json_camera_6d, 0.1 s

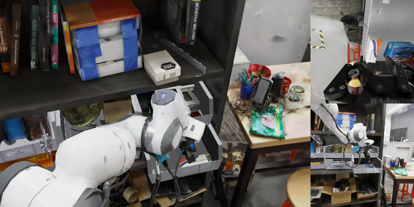R 115 179 1137, 27 59 76, -33 -69 65, 60. Camera 1013, 0 -74 -67
{"arm": {"position": [0.115, 0.179, 1.137], "rotation": [-0.906, 0.422, -0.006, -0.326, -0.690, 0.646], "gripper": 0.060}}

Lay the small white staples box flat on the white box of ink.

{"arm": {"position": [0.129, 0.190, 1.176], "rotation": [-0.925, 0.379, 0.042, -0.250, -0.687, 0.682], "gripper": 0.059}}
